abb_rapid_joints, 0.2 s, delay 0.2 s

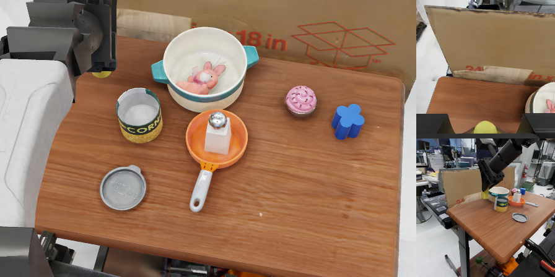R joints 13 136 123 -32 0 1, 589 140 105, 70 16 -70, 22 -98 -1, 27. Camera 158 -144 798, 44 12 -89, 27 -96 0
MoveAbsJ [13.5,135.6,123.0,-31.5,0.5,0.8], vmax, fine, tool0;
g_MoveTo 26.5;

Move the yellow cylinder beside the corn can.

MoveAbsJ [14.3,139.6,121.1,-24.1,-0.1,0.1], vmax, fine, tool0;
g_MoveTo 19.9;
